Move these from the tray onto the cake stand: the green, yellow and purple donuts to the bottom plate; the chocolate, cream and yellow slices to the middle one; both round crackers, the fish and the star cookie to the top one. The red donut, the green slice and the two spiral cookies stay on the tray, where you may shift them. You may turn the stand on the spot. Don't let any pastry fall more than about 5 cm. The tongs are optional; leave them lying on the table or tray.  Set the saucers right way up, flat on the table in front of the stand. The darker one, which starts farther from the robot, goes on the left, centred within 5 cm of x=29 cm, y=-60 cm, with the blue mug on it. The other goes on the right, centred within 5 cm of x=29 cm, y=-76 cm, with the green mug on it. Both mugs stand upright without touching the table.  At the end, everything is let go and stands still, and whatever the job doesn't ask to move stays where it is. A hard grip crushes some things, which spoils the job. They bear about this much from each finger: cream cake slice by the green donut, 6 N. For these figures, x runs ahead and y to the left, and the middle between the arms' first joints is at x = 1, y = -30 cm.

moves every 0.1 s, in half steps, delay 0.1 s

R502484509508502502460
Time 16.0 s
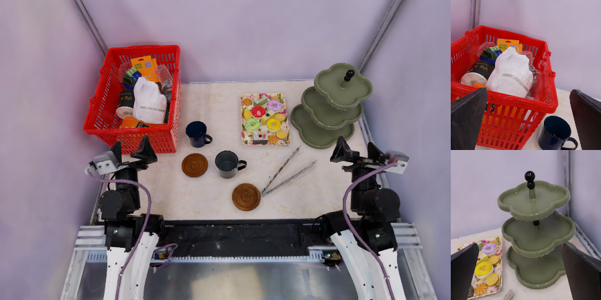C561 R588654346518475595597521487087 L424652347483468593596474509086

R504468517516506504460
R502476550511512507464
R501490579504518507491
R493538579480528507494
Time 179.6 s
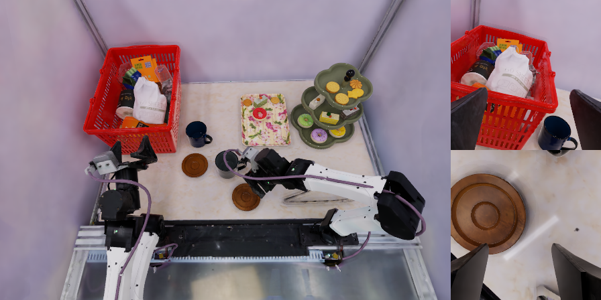C561 R520721339457583535565502576066 L424652347483468593596474509086

R496510509505506497500
R495510511505506497500
R496510509504506499500
R497506505
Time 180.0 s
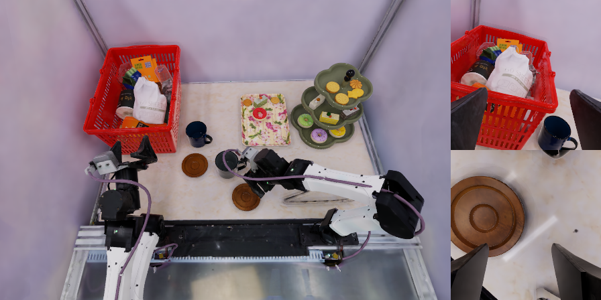C561 R520722340458583536567501575066 L424652347483468593596474509086

R499504504
hold
hold
hold
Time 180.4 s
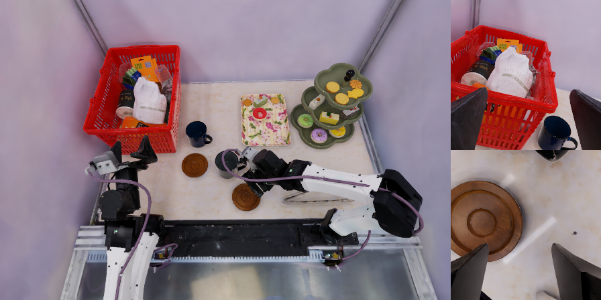C561 R519722340458582538568500574066 L424652347483468593596474509086

hold
hold
R490504506501500502468
R476508515502500507468
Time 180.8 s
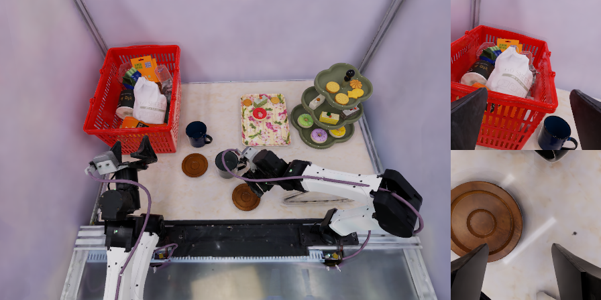C561 R519722340458582538568500574058 L424652347483468593596474509086

R469528519504500507476
R464546522504498507500
R476556515503498505500
R484554508501498504500
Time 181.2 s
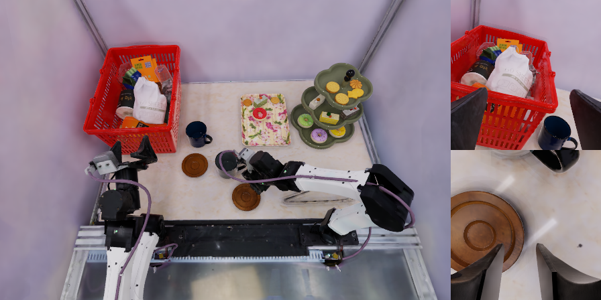C561 R517730342459583538568500574034 L424652347483468593596474509086

R493540502501498502500
R498530500500498500500
R496514501
R498508501
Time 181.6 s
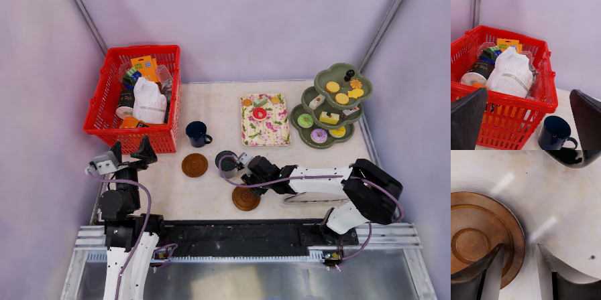C561 R516736342459583538568500574034 L424652347483468593596474509086

R503508497
R505508495
R507508496
R507508496
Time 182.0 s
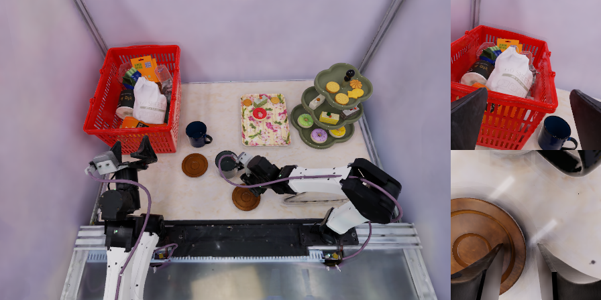C561 R516736342458582539568500574034 L424652347483468593596474509086

R508508494
R506508493
R506506493
R508506494
R508506494
R506506493
R506506493
R503502497498500500472
R500498502500500500472
R503498503500502498481
R504498501500502498495
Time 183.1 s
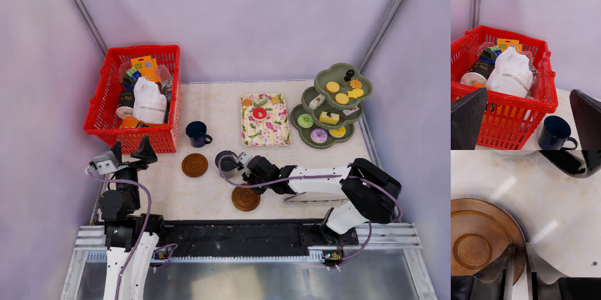C561 R515736342457582538567501574012 L424652347483468593596474509086

R502498500500502498495
R504498501500502498495
hold
R503498503
R503498503
hold
R503498503
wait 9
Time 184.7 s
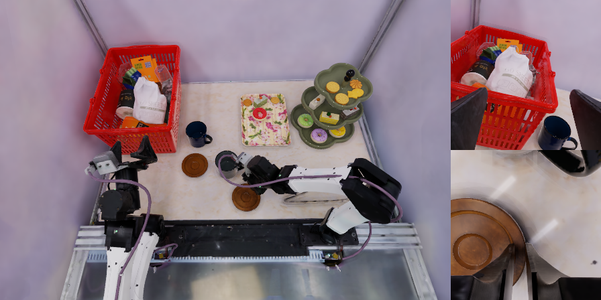C561 R515736342458582538568501574012 L424652347483468593596474509086

R507488496499500496490
R515476489496500493490
R507460496499500498490
R495444503503498505490
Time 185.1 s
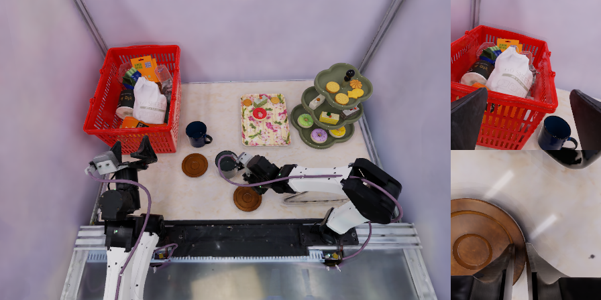C561 R519735341463586536568499573012 L424652347483468593596474509086

R479446509505498512490
R467448517508498518490
R458452521509496521490
R454454522511496523490
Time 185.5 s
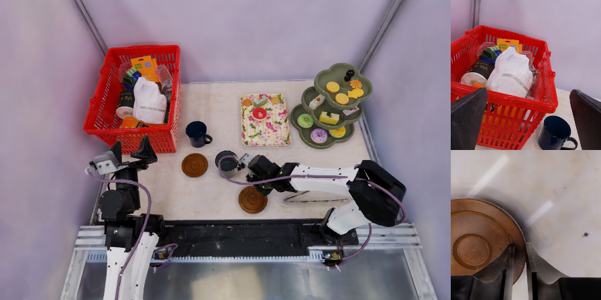C561 R522735339469589534569496573012 L424652347483468593596474509086

R451452523512496526490
R449452524512496526490
R451456523512496526490
R456464520511496523490
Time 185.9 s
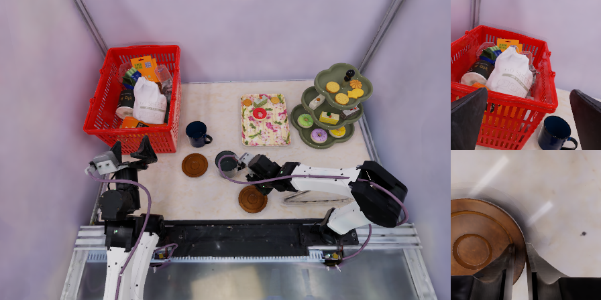C561 R520731340466587536569497573012 L424652347483468593596474509086

R466478512506496518490
R478490505502498511490
R487498501501498506490
R494500501
